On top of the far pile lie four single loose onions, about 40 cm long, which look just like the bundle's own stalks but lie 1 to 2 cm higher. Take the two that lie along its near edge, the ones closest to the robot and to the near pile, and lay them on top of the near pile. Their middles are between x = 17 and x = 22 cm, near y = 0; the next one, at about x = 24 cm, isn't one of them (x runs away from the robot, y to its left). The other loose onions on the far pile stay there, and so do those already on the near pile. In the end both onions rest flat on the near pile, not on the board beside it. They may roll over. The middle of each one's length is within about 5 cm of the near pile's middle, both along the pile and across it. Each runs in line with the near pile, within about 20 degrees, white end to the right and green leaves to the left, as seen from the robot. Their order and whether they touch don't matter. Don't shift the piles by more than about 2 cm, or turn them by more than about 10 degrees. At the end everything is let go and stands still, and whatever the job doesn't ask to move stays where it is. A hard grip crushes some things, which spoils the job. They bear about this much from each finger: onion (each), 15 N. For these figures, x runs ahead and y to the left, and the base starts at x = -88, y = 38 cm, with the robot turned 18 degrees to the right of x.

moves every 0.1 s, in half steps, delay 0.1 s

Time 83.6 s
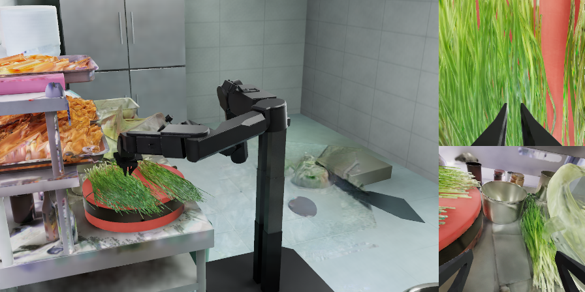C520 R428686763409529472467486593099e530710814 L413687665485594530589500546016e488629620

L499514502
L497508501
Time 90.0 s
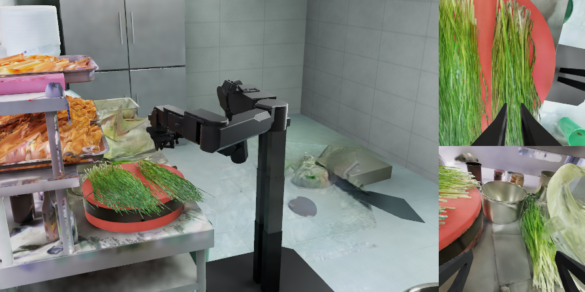C520 R428686763409529472467486593099e530710814 L444665680483594529586499552016e504615606

L506492502
L502492501
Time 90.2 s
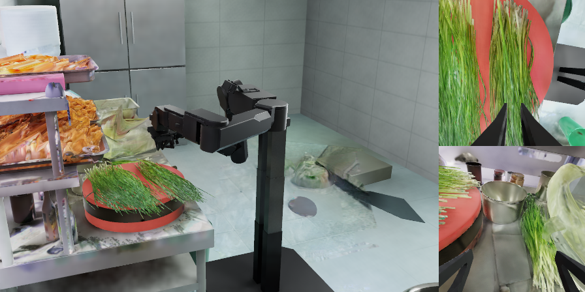C520 R428686763409529472467486593099e530710814 L445665681483594529586499551016e504615606

L500494500
hold
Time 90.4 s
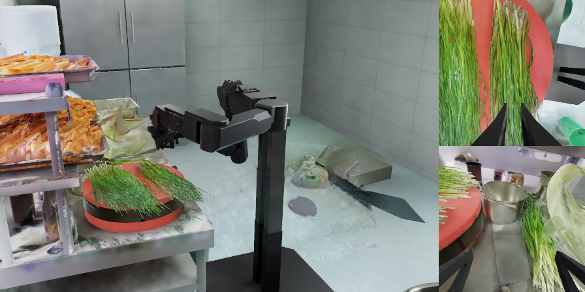C520 R428686763409529472467486593099e530710814 L445664681483594529586500551016e504614606

hold
hold
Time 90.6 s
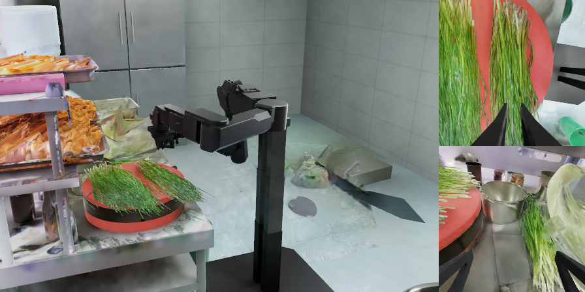C520 R428686763409529472467486593099e530710814 L445664681483594529586500551016e504614606

hold
hold
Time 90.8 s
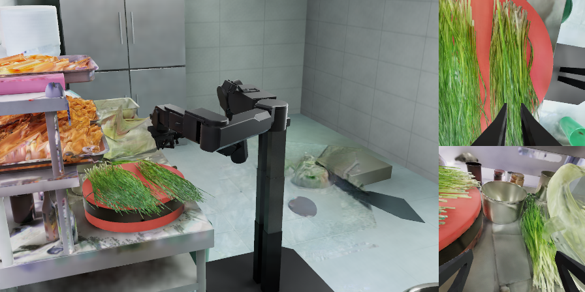C520 R428686763409529472467486593099e530710814 L445664681483594529586500551016e504614606

hold
hold
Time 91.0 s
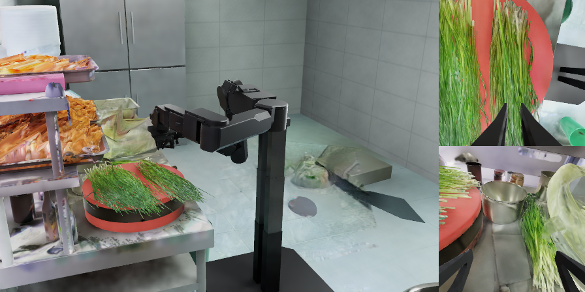C520 R428686763409529472467486593099e530710814 L445664681483594529586500551016e504614606

hold
hold
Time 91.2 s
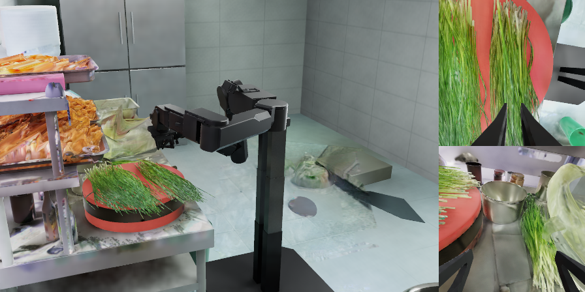C520 R428686763409529472467486593099e530710814 L445664681483594529586500551016e504614606

hold
hold
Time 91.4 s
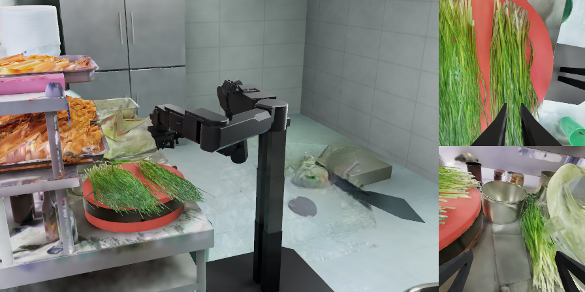C520 R428686763409529472467486593099e530710814 L445664681483594529586500551016e504614606

hold
hold
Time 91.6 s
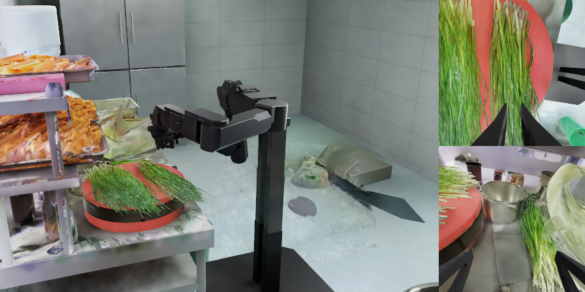C520 R428686763409529472467486593099e530710814 L445664681483594529586500551016e504614606

done
